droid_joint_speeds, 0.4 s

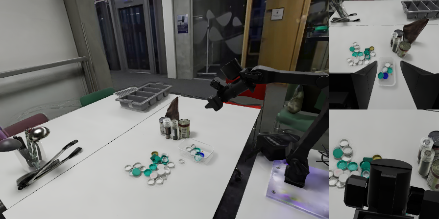R joints 4 75 76 -42 3 3, 376 17 320, 77 0 -64, 0 -100 -1, 43. Camera 85 736 659, 55 -72 -42, -81 -58 -7

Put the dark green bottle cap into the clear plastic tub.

[0.43, 0.81, 0.28, 0.40, 0.39, 0.20, 0.42]
